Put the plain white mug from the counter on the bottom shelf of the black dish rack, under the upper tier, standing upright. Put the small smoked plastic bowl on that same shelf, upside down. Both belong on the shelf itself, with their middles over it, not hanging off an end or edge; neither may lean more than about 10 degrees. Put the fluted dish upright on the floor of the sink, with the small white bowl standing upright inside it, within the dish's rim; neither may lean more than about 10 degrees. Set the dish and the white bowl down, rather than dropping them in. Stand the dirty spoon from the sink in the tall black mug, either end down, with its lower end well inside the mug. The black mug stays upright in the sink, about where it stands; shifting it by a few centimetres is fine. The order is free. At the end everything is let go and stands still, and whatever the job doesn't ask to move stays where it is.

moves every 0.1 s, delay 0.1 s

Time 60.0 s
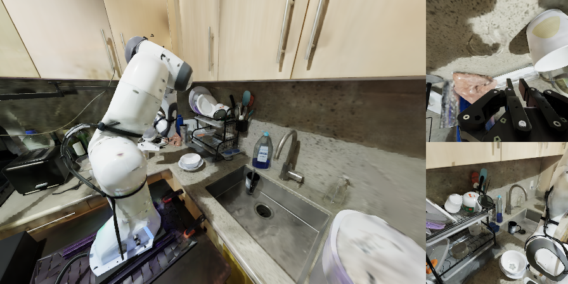C524 R380605471475568569403483481018e454484376

R489488479509504500500e493485483
R490487481509504500500e495487484
R493490483507504500500
R496493484506504501500
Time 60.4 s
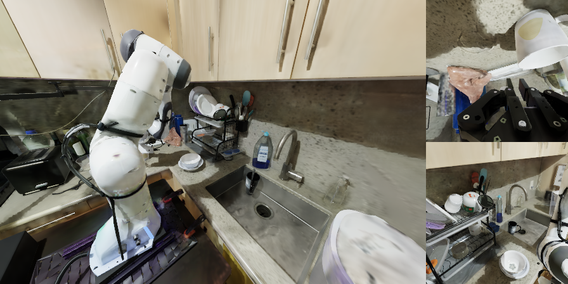C524 R374602466476561575403486481018e453482373

R497494487505504501500
R497494488505504501500
R497493489505503501500e496493492
R497493490505503501500e497494493
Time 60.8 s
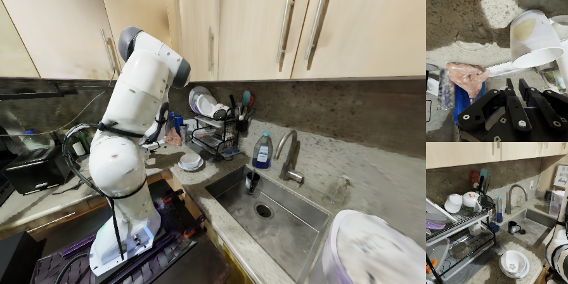C524 R372601463478557579402488482018e453481372

R498494490504503501500
R498496491503503502500
R499498493502503502500
R500499494501503502500
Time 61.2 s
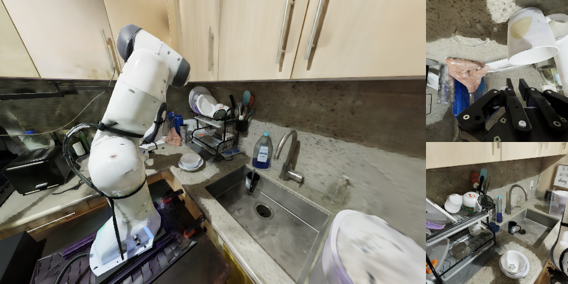C524 R370599461479554582402490482018e453480371

R502499496500502502500
R502499497500502503500
R502499497500502503500
R502499497500502503500
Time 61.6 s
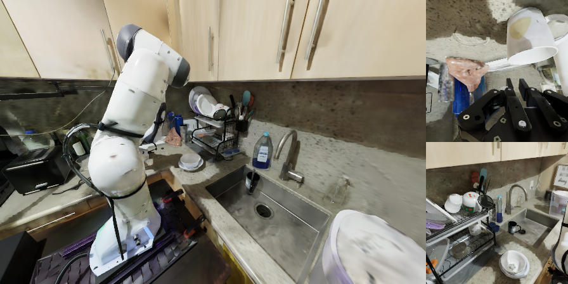C524 R370599460479553582402490482018e453480371

R502499497
R502499498
R501498499
hold
